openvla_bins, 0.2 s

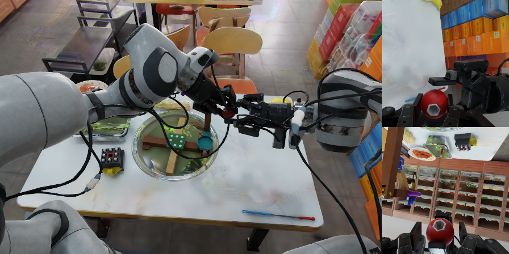R 114 -45 751, -94 -9 32, -24 83 -49, 59. L 115 -44 749, 69 46 56, 71 -27 -65, 41. Camera 952, 0 -63 -78

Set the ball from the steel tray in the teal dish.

128 127 129 129 128 128 56 128 128 128 128 128 128 2
